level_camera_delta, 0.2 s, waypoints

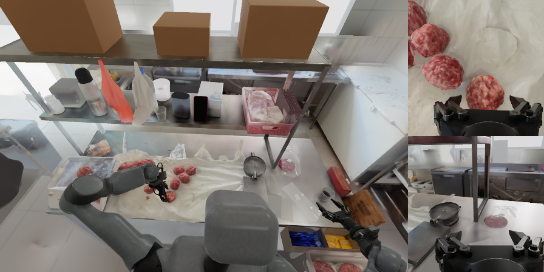R 643 921 424, -20 35 92, 98 0 22, 88. L -217 1101 542, 25 97 6, 21 0 -98, 89. Camera 1145, 1 72 70, 100 -1 0

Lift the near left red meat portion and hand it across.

R500500500500500500501 L502506501500500500500
